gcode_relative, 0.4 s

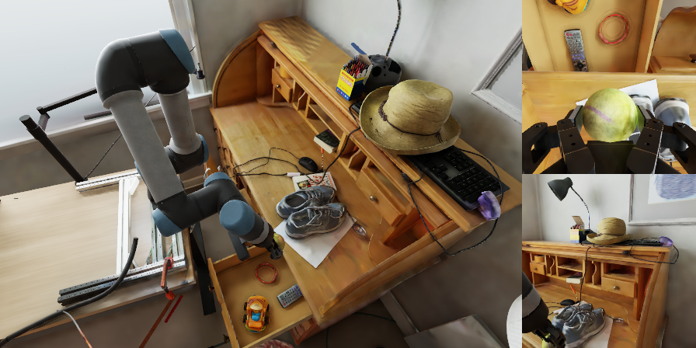R 296 -439 339, 40 2 -92, -2 100 1, 59. Camera 113 -748 1139, 25 58 -78, 92 -40 0

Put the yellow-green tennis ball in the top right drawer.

G91 G1 X-8.8 Y10.5 Z-104.2 A-0.4 B7.3 C-0.7 S19.2
